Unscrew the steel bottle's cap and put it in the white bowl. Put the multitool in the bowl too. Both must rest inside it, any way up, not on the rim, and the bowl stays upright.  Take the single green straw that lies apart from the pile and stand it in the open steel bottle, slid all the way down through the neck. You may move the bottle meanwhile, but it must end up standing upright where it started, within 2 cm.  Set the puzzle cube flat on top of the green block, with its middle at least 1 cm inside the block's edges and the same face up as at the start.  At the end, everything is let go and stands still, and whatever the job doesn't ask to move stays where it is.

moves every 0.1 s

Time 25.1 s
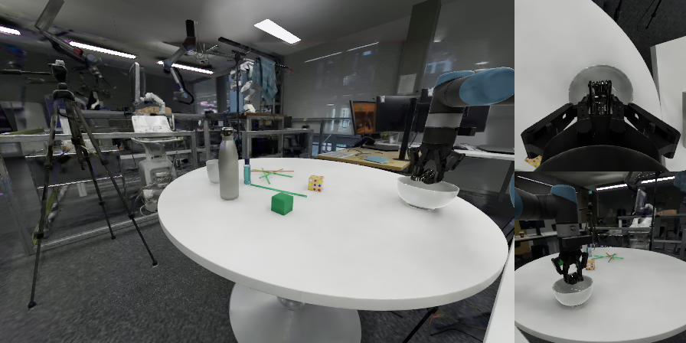C515 R640549396500600500530500405040

R499519499
R499516499
R499518500
R499520500
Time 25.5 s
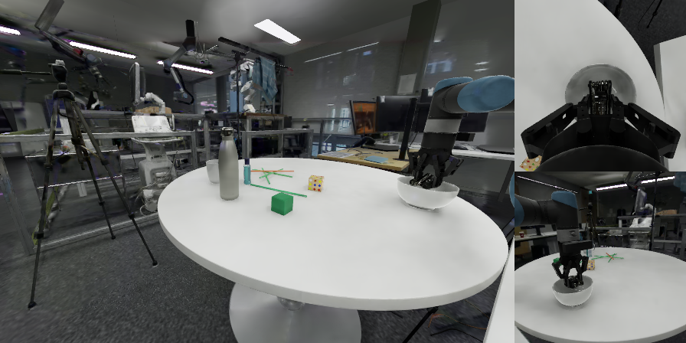C515 R640553396500600500530500405040

R499517500
R499519500
R499520499
R499517499
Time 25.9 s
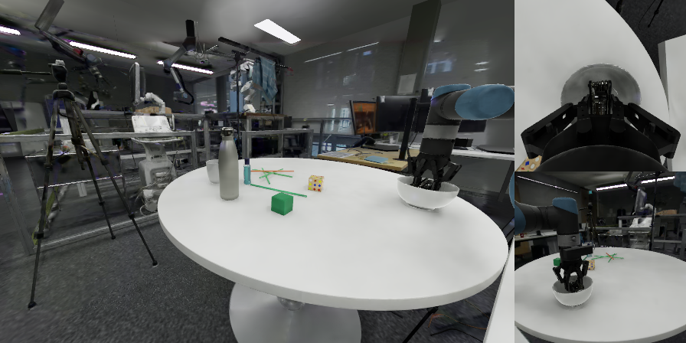C515 R640557396500600500530500405040

R499519499
R499520499
R499517500
R499516500
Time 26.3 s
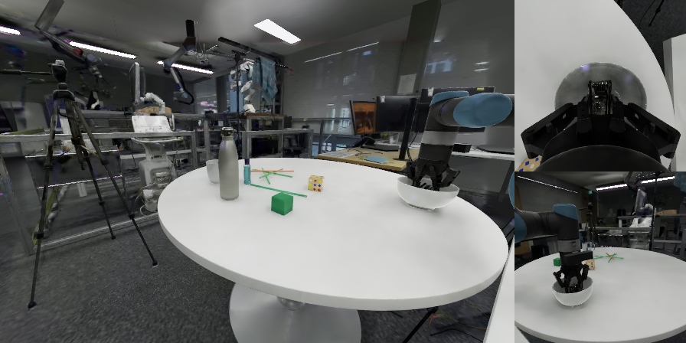C515 R640561396500600500530500405040

R499515500
R499512500
R499509499
R499506499499500500514
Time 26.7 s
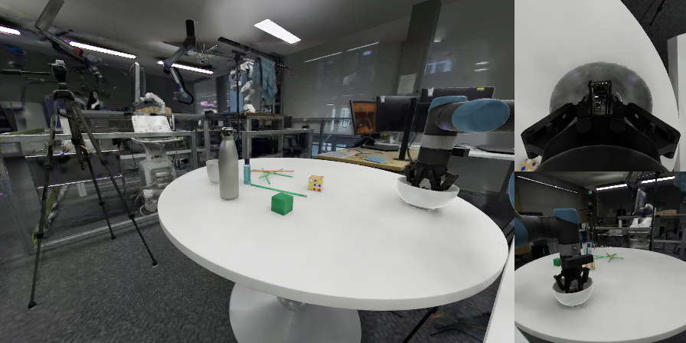C515 R640564396500600500530500405040

R499503499499500500514
R499502499499500500514
R499501500500500500514
R499501500500500500514
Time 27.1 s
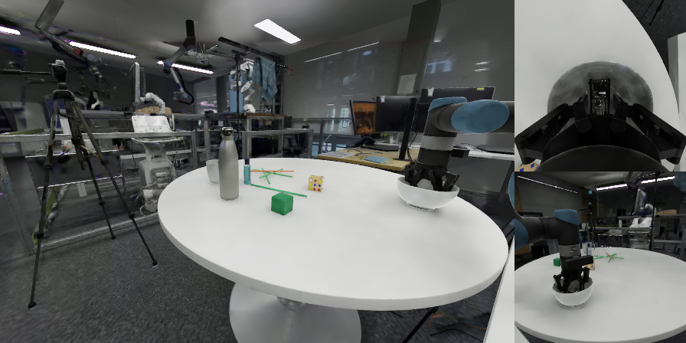C515 R640565396500600500530500405053

hold
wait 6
R500490500
R500480500
R500464500500500500511
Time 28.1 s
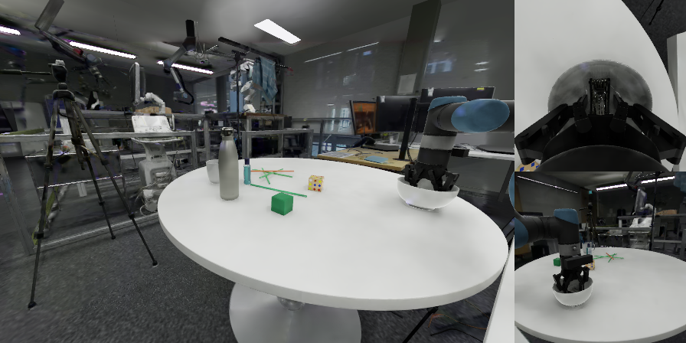C515 R640564395500600500530500405054

R499450502500500500511
R497448503501500500526
R495451505501500500526
R495463504501500500520
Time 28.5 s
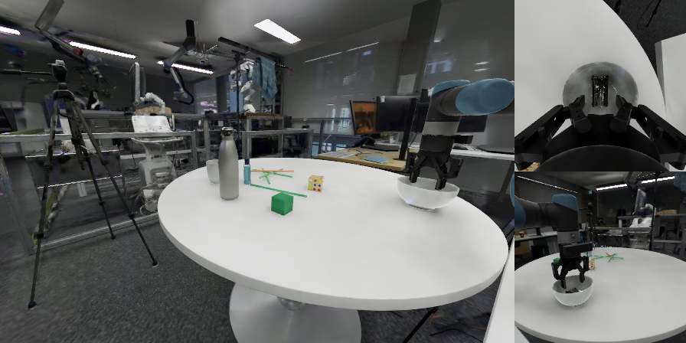C515 R639553396500600499530499405069

R496475504501500500516
R498485503501500500507
R499491503
R500494503
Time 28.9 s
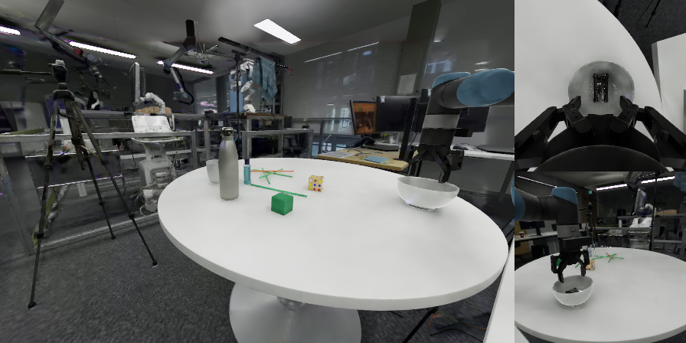C515 R638549396500600500530500405080

R500495502
R500496502
R500497502
hold
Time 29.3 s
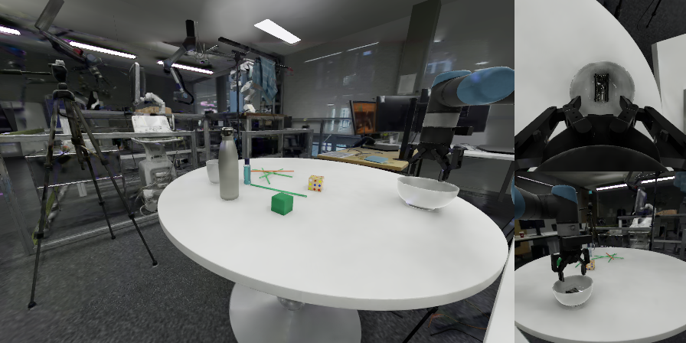C515 R638548396500600500530500405080

hold
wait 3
R495500506499497500500
R480499523499491500500
R455498547499481500500
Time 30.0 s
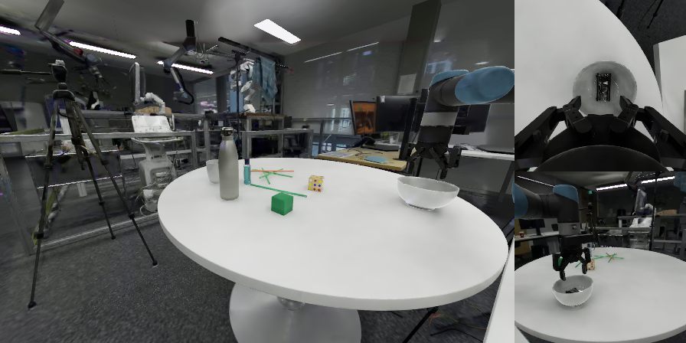C515 R637547399500600500533500405080

R422499571499470500500
R386504587500460500500
R400505571500466500500
R374512571500462500500
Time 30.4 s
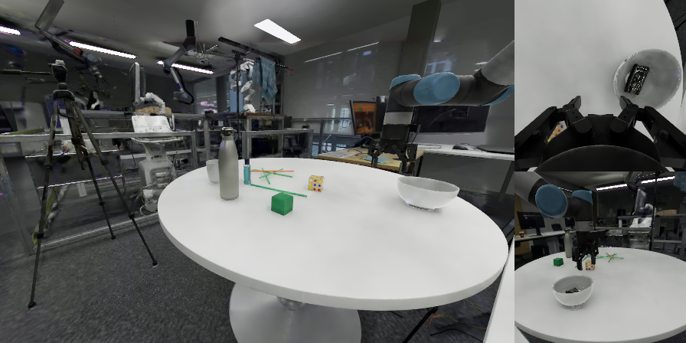C515 R616547417500600500557500418080

R404511548500472500500
R380518546499469500500
R365523539499467500500
R389521528499473500500
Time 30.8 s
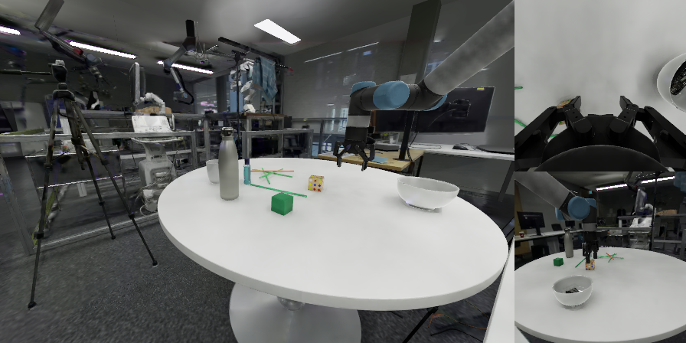C515 R588550429500600501576500435080

R388523520499474500500
R410520511499479500500
R436516506500485500500
R459512502500491500500
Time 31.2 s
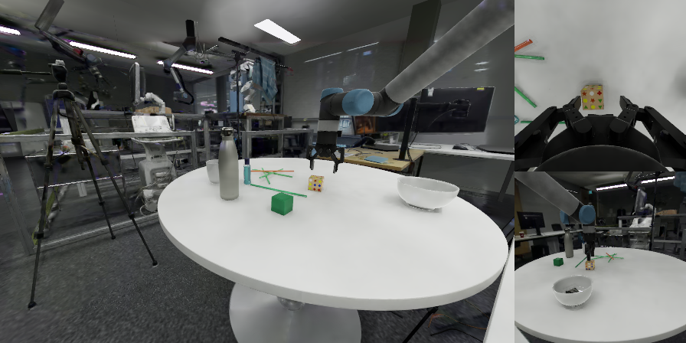C515 R566554433500600500587500450080

R478508501500495500500
R489505500
R495504500
R498503500
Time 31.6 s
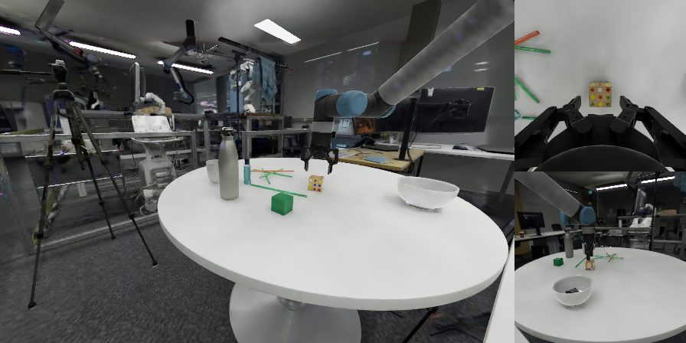C515 R562555433500600501588501452080

R499503500
R500502500
hold
hold
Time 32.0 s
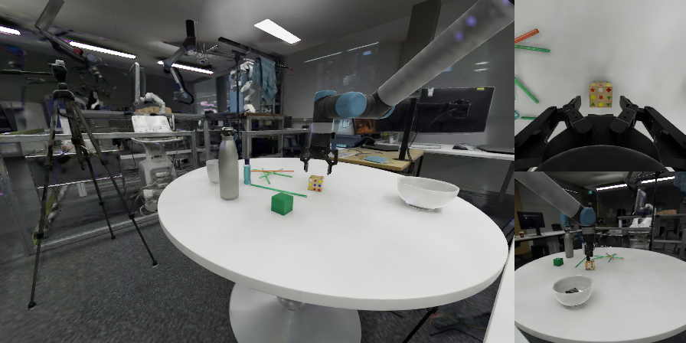C515 R561556433500600500588500453080

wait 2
R501504500
R501507500
R501510500
R501512499
R501513499
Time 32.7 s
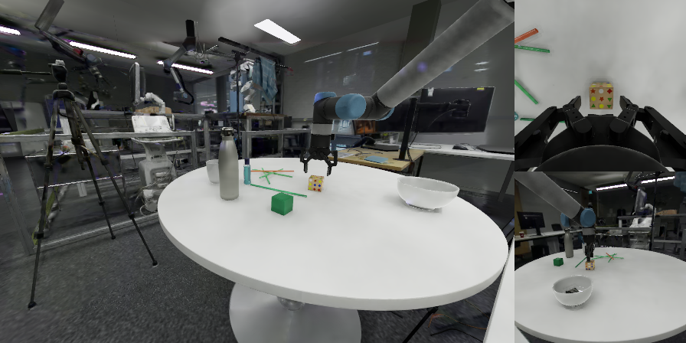C515 R561557434500600501588501453080

R501513498
R501513498
R501512498
R501512498
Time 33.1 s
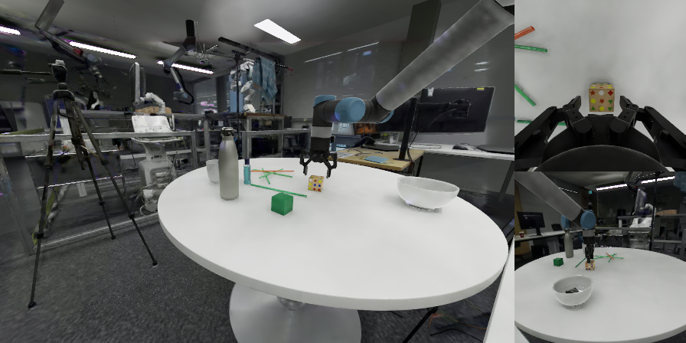C515 R561560434500600501588501453080

R501511498
R501510497
R502509497
R502508497
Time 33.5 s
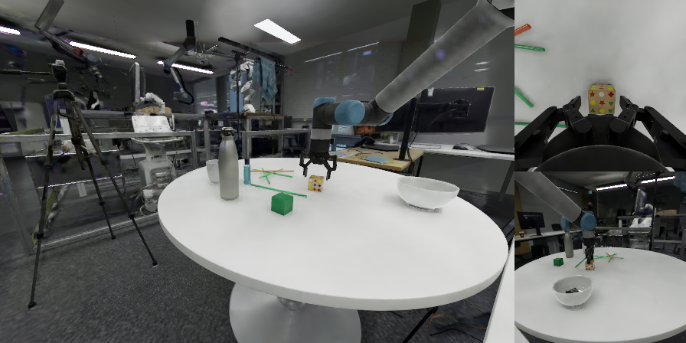C515 R561562434500600501588501453080

R502508497
R501507498
R501507498
R501507498
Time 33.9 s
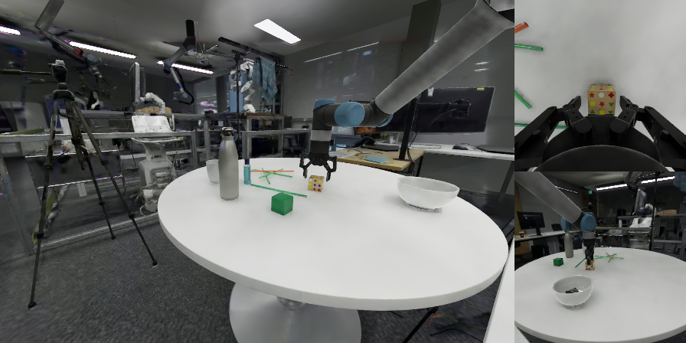C515 R561563434500600501588501453080

R501507498
R501506498
R502506497
R502506497
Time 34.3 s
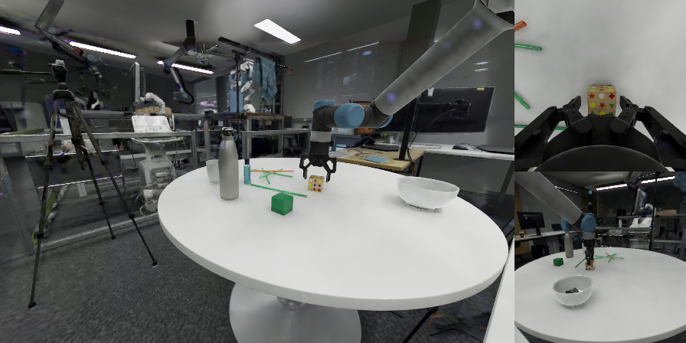C515 R561564434500600501588501453080

R502507497
R501507498
R501506498
R501505498
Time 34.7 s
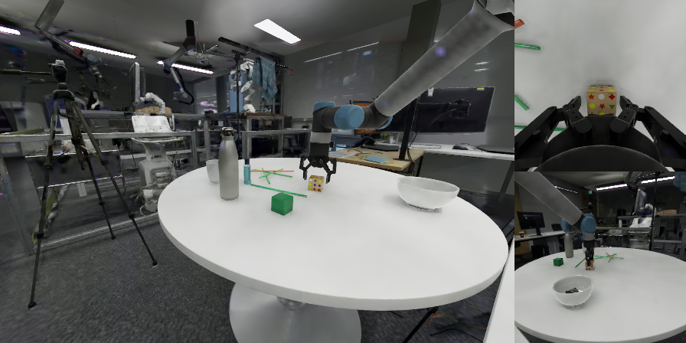C515 R561565434500600501588501453080

R501504498
R501503498
R501503498
R501502498
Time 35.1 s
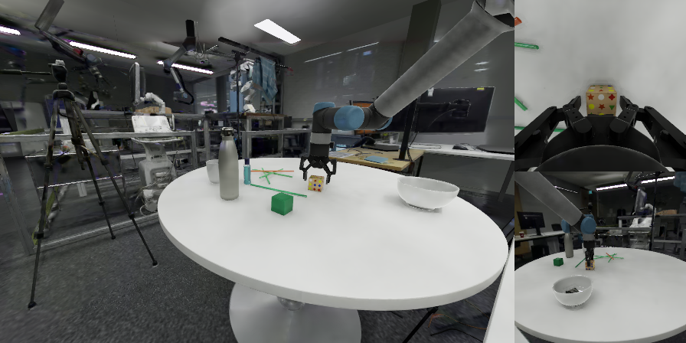C515 R561566433500600500588501453080

R501501499
hold
hold
hold
hold
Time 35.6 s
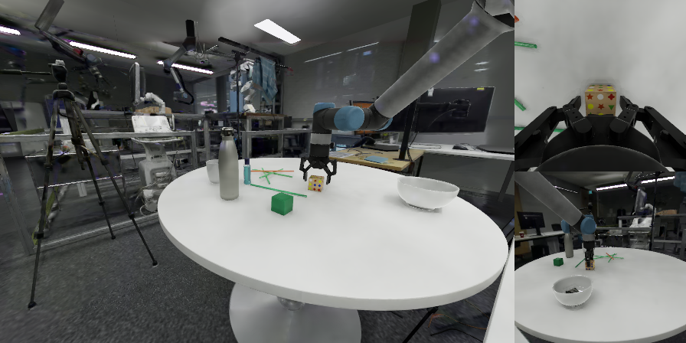C515 R561566433500600500588500453080

R500499500500500500460
R500499500500500500460
R500499500500500500460
hold
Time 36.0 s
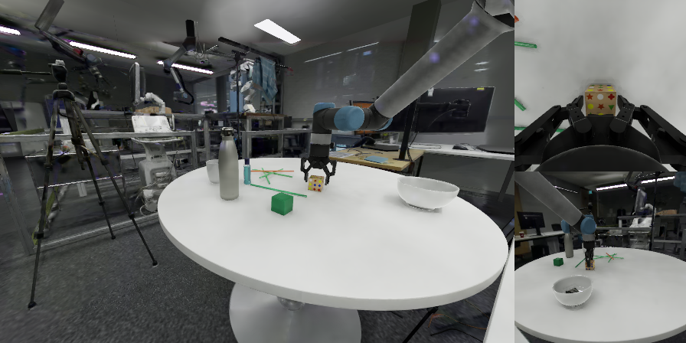C515 R561566433500600500588500453063

R500499500500500500460
R500499501500500500460
R500499501500500500460
R500499501500500500460
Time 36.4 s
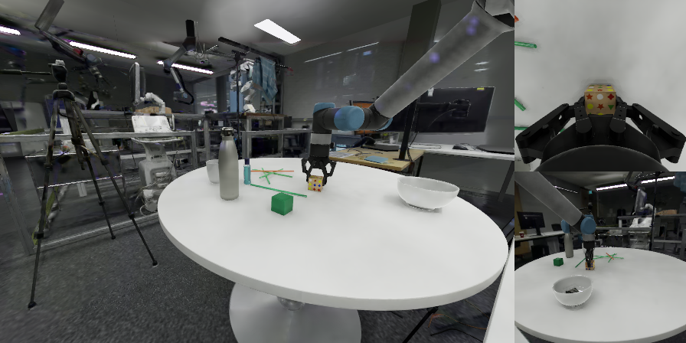C515 R561566433500600500588500453050

R500499501500500500460
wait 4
R500489501
R500479500
R498471498
R496465495
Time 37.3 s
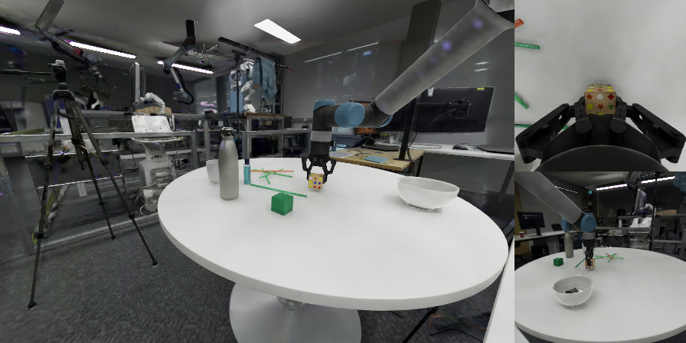C515 R562562433500600500588500453050

R496471495
R496479496
R496487497
R497492498
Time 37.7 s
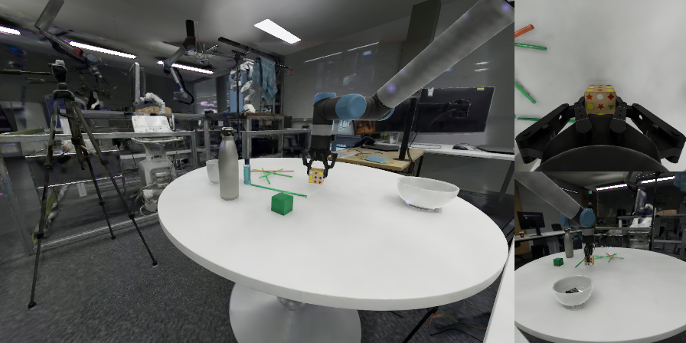C515 R561557432500600499588500452050

R497495499
R497496499
R498497499
R498498500
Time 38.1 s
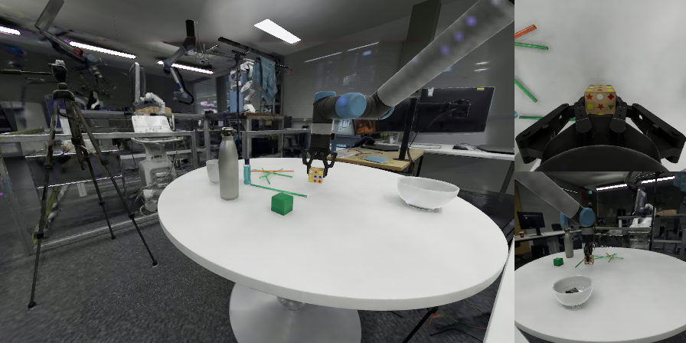C515 R561556432500600500588500453050

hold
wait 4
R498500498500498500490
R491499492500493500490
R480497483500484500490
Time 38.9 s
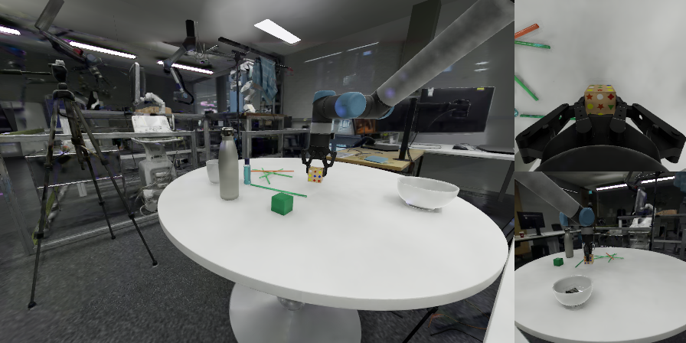C515 R560556431500600500589500455051

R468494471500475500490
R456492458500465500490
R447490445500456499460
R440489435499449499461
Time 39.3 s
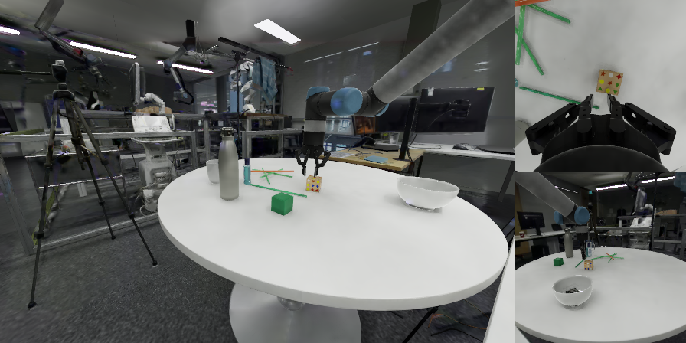C515 R550554423500600501598501479023

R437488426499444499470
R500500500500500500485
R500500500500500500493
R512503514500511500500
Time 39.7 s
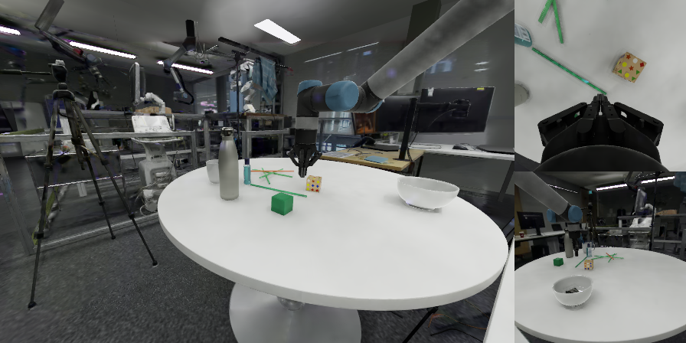C515 R542552415500600501600500501001

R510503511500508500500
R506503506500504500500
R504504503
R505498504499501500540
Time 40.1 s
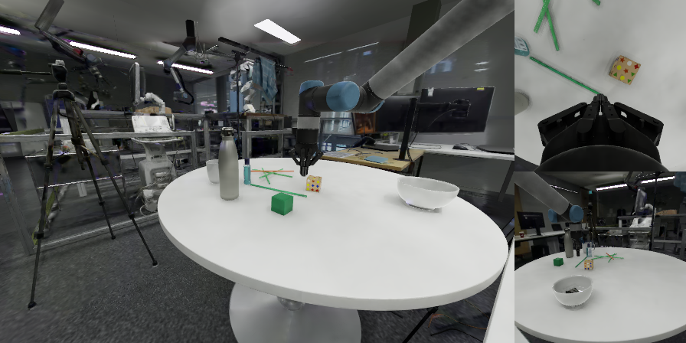C515 R543551417499600501600501496001

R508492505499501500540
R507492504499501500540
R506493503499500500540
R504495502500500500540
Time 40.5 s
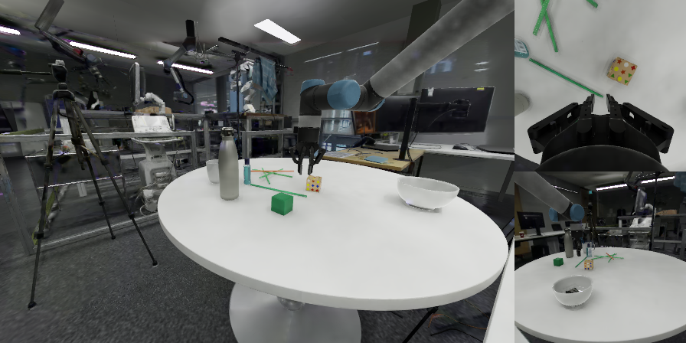C515 R545550418499600500600501496033

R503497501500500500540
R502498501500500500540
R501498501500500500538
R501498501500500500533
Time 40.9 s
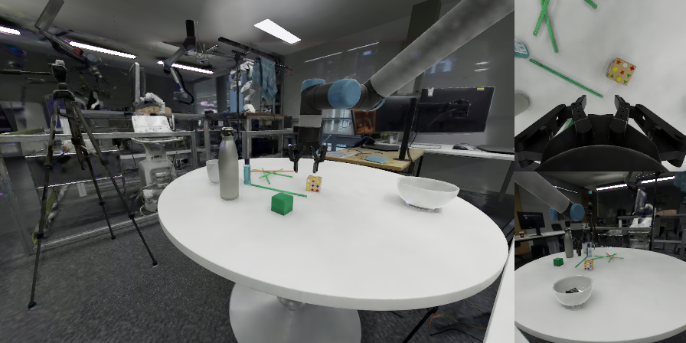C515 R545550418499600500600501496066

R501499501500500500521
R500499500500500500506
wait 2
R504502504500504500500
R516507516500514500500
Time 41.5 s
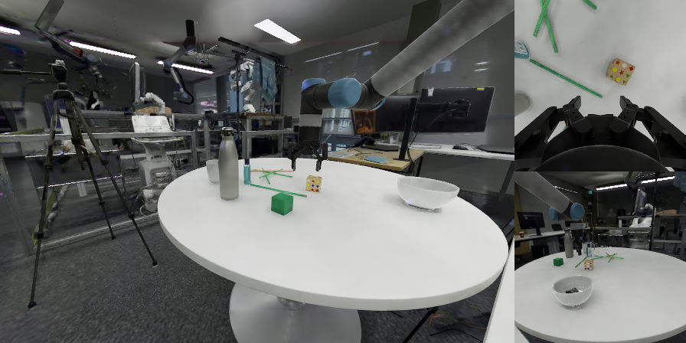C515 R546549419499600500600501495080

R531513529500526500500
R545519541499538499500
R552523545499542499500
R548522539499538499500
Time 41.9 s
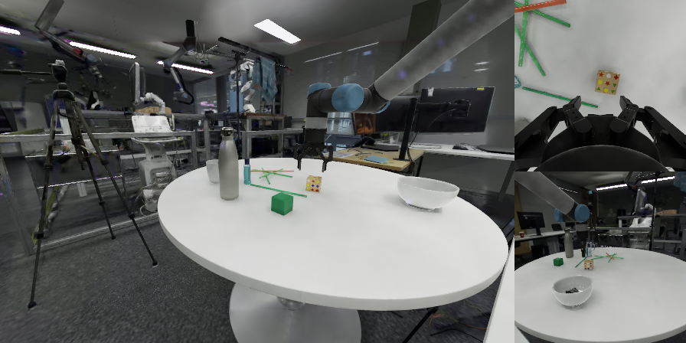C515 R554552427500600500595500469080

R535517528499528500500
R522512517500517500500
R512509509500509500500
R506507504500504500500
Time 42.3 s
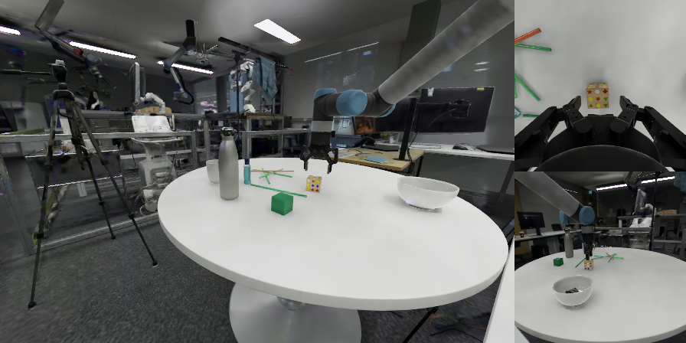C515 R561554432500600501588501452080

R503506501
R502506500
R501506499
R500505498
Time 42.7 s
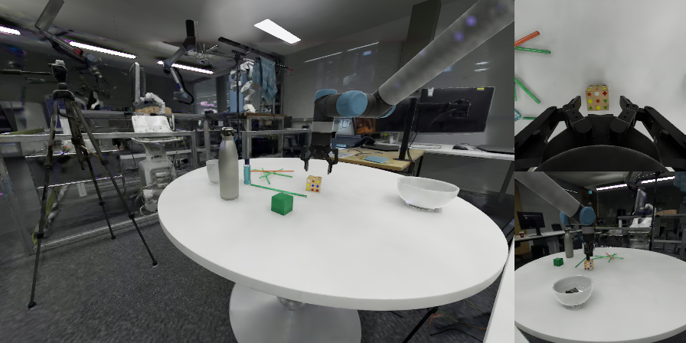C515 R562555433500600501587501451080

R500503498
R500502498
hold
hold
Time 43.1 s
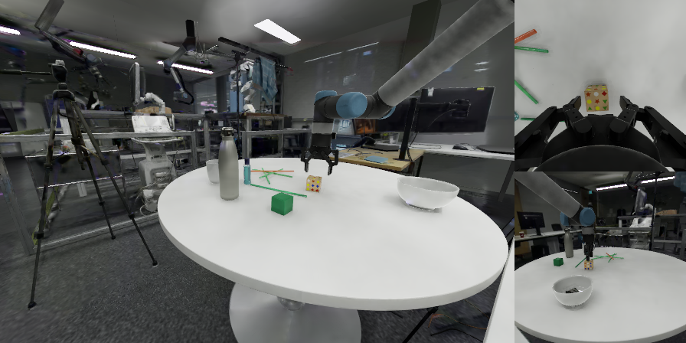C515 R562556432500600500587500451080

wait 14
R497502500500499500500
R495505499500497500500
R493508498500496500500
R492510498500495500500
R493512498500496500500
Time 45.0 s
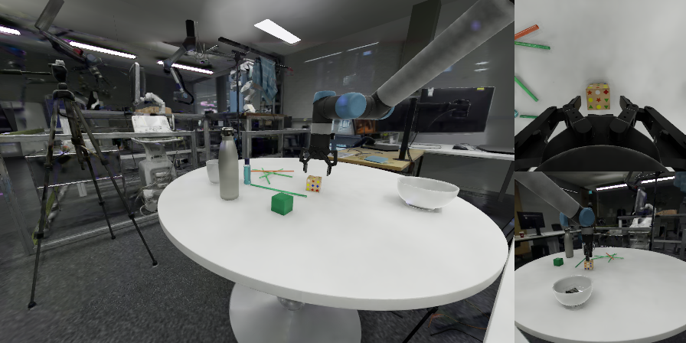C515 R560557432500600501589501454080

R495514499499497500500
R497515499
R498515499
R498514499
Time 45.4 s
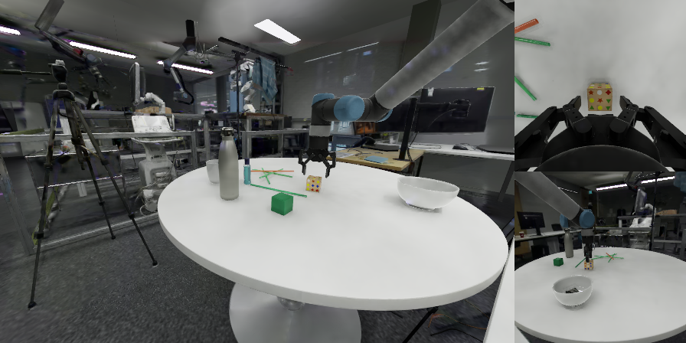C515 R559559432500600500590500456080

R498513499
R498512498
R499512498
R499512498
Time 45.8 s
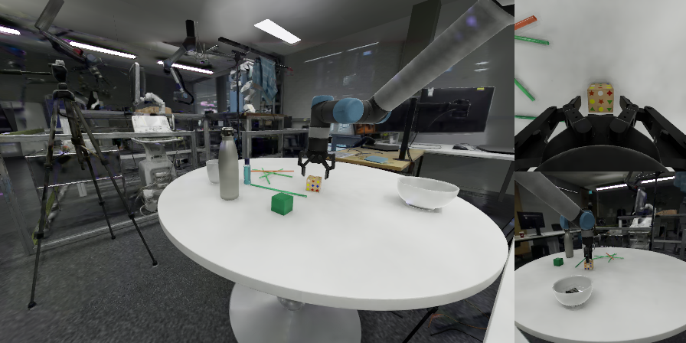C515 R559560432500600500590500456080

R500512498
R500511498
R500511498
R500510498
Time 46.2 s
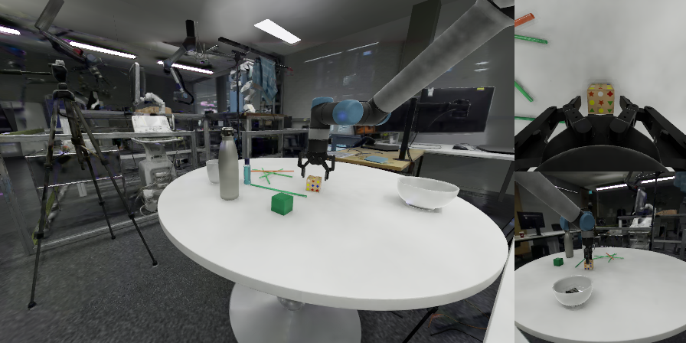C515 R559562432500600500590501456080

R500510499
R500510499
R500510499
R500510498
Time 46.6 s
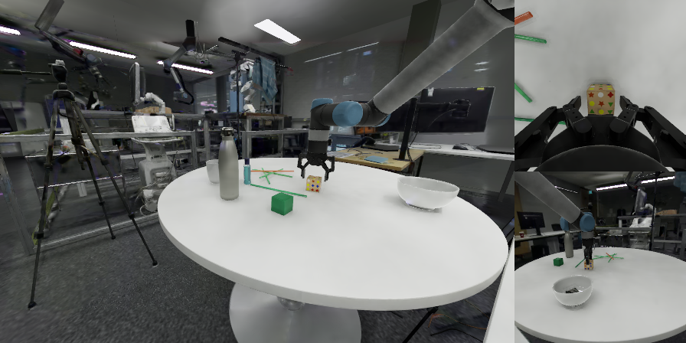C515 R559563432500600500590501456080

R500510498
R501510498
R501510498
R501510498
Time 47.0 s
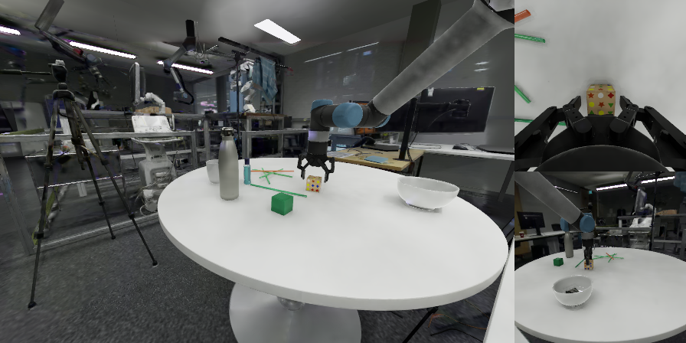C515 R559564432500600500590501456080

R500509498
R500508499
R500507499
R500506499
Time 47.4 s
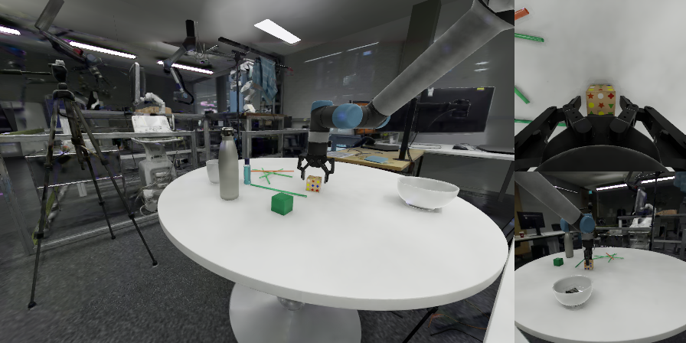C515 R559564432500600500590500456080

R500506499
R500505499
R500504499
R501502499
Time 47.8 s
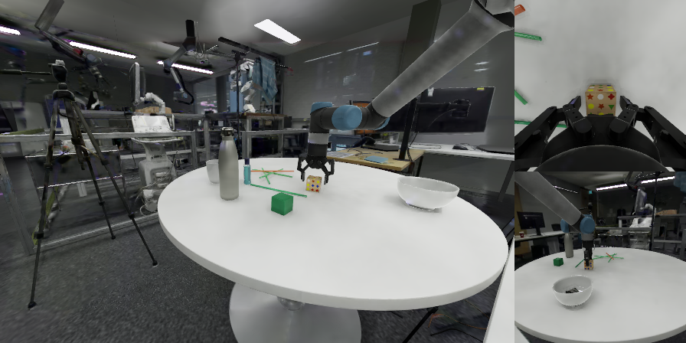C515 R559566432500600500590500456080

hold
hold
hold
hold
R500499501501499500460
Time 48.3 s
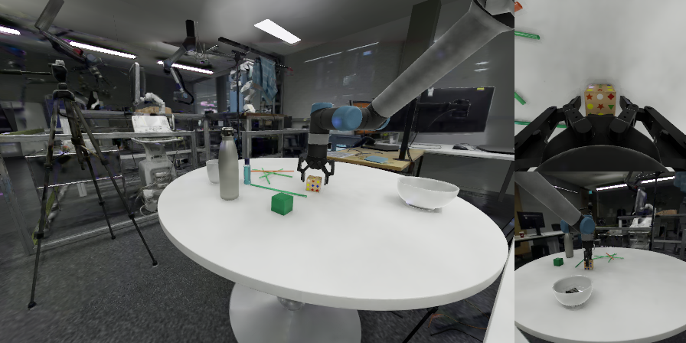C515 R559566431500600499590500456080

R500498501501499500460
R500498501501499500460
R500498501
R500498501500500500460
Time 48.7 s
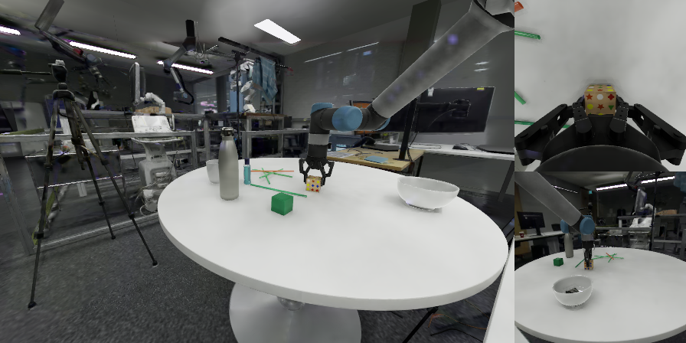C515 R559566431500600500590500457053

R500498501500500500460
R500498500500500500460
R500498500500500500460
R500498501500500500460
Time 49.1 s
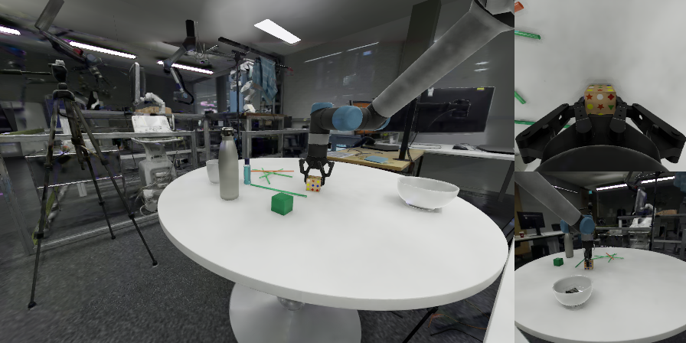C515 R559566431500600500590500457051

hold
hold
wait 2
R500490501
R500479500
